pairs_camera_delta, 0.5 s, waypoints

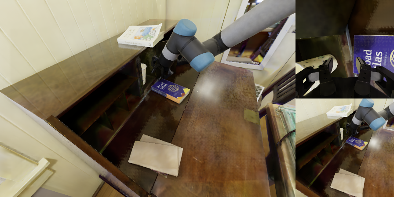R 53 -137 680, -31 43 85, 69 72 -11, 48. Camera 444, -7 -72 -69

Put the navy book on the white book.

position x=-3 y=-2 z=+1 rotation rx=-0.7 ry=+0.5 rz=-0.6 grip=-1
